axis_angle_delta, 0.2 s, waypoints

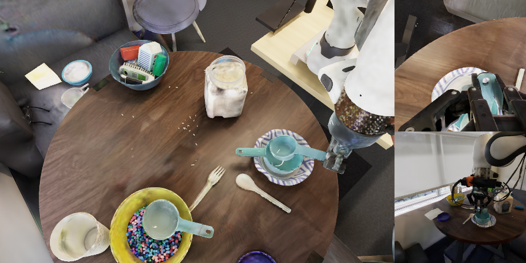R 558 244 133, -4 13 -99, 94 34 1, 21. Camera 886 207 626, -30 -35 -89, -74 67 -1

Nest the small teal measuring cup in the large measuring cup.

position: -0.4 0.5 -1.1; rotation: 0.17 -0.11 -0.98 2.7; gripper: 0.0
